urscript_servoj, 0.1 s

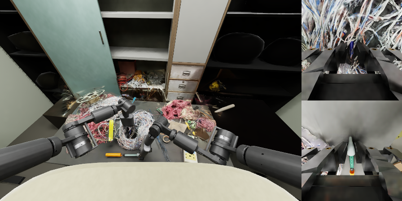R joints -51 107 34 -54 32 76 145, 386 73 21, 1 28 -96, -100 2 0, 18. L joints -136 -106 145 -35 -30 77 -42, 577 172 19, 0 0 -100, -3 -100 0, 22. Torso joints 185. Base. Camera 115 -1 800, 73 0 -68, 0 -100 0
servoj([-0.8981, 1.8664, 0.5848, -0.9472, 0.5609, 1.3332, 2.5292]) # right
rq_move(197) # right
servoj([-2.3697, -1.8425, 2.5384, -0.6088, -0.5247, 1.3359, -0.7300]) # left
rq_move(183) # left
set_torso([0.185])
set_base([0.000, 0.000, 0.0000])

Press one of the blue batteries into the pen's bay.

rq_move(255) # right
servoj([-2.3780, -1.8534, 2.5333, -0.5742, -0.5263, 1.3253, -0.7152]) # left
rq_move(202) # left
set_base([0.000, 0.000, 0.0001])
